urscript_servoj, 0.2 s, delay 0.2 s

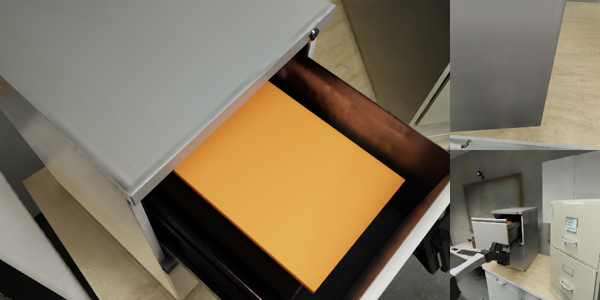R joints 2 66 71 -39 -1 -1, 328 13 285, 83 4 -55, 5 -100 0, 46. Camera 353 459 1171, 35 -29 -89, -64 -76 -1
servoj([0.0353, 1.1496, 1.2382, -0.6794, -0.0146, -0.0112])
rq_move(95)

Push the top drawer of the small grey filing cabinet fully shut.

servoj([0.3101, 0.9108, 1.2052, -0.5977, 0.1474, 0.0664])
rq_move(255)
